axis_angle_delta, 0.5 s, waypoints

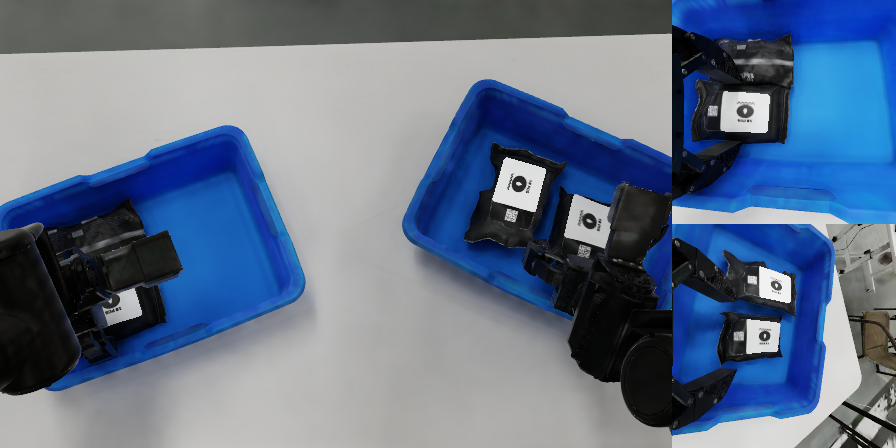R 437 -276 44, 52 -17 -84, -33 -95 -1, 92. L 399 311 15, 18 6 -98, -92 -33 -19, 83. Camera 138 27 1024, 34 -1 -94, -3 -100 0

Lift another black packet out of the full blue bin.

right position: -0.4 0.1 1.5; rotation: -0.06 -0.13 0.99 1.4; gripper: 9.2
left position: -0.3 0.0 -0.1; rotation: 0.63 0.41 -0.65 0.9; gripper: 6.9
